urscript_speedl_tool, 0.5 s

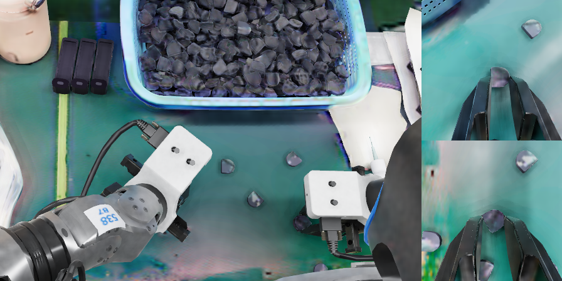R 251 696 171, -50 87 -3, -3 1 100, 18. L 87 700 214, 41 76 51, 79 -2 -61, 15. Camera 718, 17 92 35, 98 -18 0

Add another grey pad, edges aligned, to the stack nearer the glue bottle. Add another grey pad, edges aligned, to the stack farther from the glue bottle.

speedl(in_tool([0.000, 0.001, 0.000, 0.00, 0.00, 0.00]), a=5) # right
rq_move(149) # right
speedl(in_tool([-0.001, -0.001, 0.001, 0.00, 0.00, 0.01]), a=5) # left
rq_move(149) # left
